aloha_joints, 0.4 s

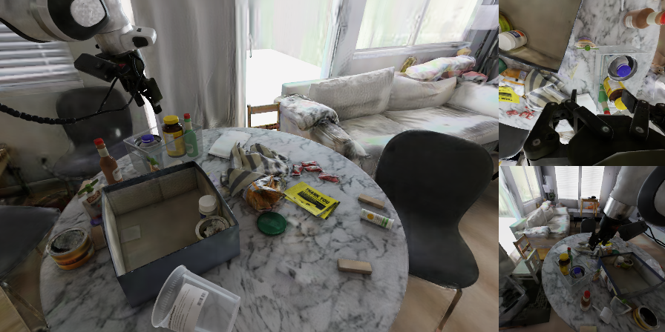R joints 9 4 3 -116 -3 135 15, 620 119 281, 23 1 -97, 4 100 2, 80. Camera 230 -506 551, 67 47 -57, 57 -82 0
[0.150, 0.074, 0.050, -2.022, -0.058, 2.359, 0.267, 0.90]

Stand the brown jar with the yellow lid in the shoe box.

[0.223, 0.300, 0.052, -1.770, -0.160, 2.338, 0.483, 0.91]
